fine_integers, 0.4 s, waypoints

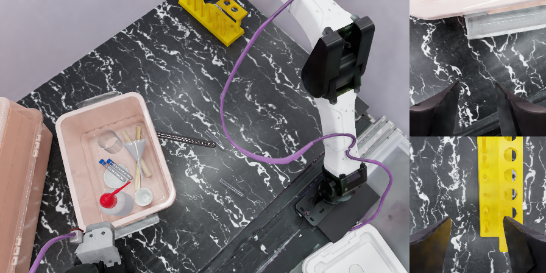R 587 -412 169, 71 5 -70, 0 -100 -6, 64. L 206 188 133, 49 -27 -83, -49 -87 0, 45. Camera 152 6 776, 23 -20 -95, -66 -76 1
58725,-41246,16869,-28472,305,-11823,6433,20606,18831,13333,27795,-7228,8528,4541

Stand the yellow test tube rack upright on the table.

60753,-44981,15772,-28387,-617,-12723,6416,20627,18817,13335,27791,-7224,8533,4582
